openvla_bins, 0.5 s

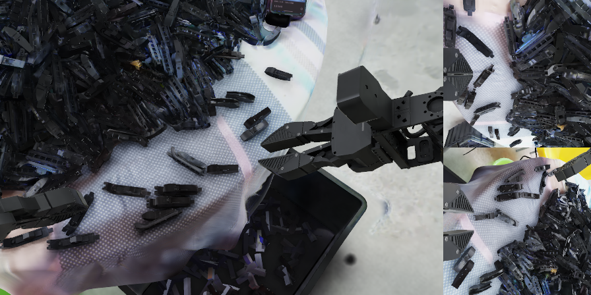R 76 11 654, -73 19 66, 17 -88 44, 25. L -208 80 609, 50 -4 86, 68 -60 -42, 0. Camera 650, 0 -47 -89

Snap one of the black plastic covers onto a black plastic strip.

116 130 136 124 123 111 56 133 129 136 114 137 121 0
